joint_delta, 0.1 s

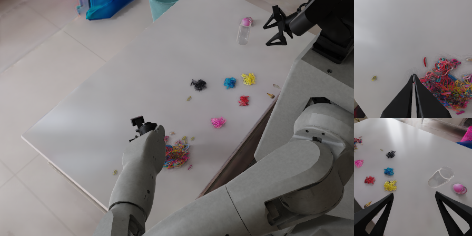R joints -36 -97 81 106 -64 6 19, 418 -476 146, 57 48 -67, 64 -77 0, 89. L joints 52 57 -90 -107 98 40 -42, 488 206 42, 30 -5 -95, -42 -90 -8, 4. Camera 21 564 1209, 34 -40 -85, -76 -65 0

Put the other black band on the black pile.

R500500500500500500500501 L502501499500503502495496
